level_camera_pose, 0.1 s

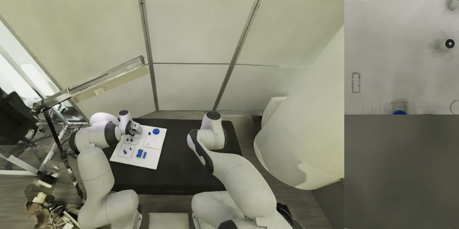R 196 809 458, 0 100 1, 100 0 5, 78. L -354 1072 706, 1 100 0, 98 -1 -19, 25. Camera 1116, 0 75 66, 100 0 0
R549702364500600501600500505078 L412768427501600500598499481025

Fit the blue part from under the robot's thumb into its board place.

L419758426500600500598500481036
